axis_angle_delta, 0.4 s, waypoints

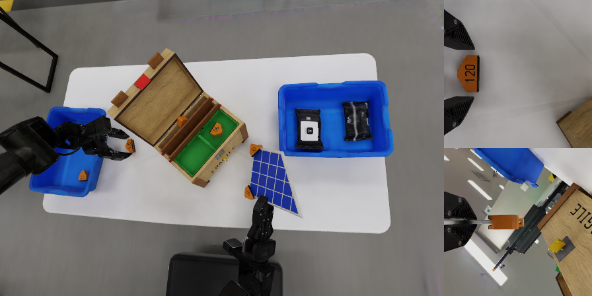R 327 -191 133, 94 -10 32, -17 66 73, 5. L 498 312 19, 11 -32 -94, -95 -31 -1, 63. Camera 296 -199 855, 23 18 -96, 6 -98 -17

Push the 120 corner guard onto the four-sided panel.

right position: 0.0 0.0 0.0; rotation: -0.34 -0.83 -0.44 0.1; gripper: 0.0
left position: 0.0 -0.1 -0.4; rotation: 0.19 0.98 0.04 0.1; gripper: 5.9
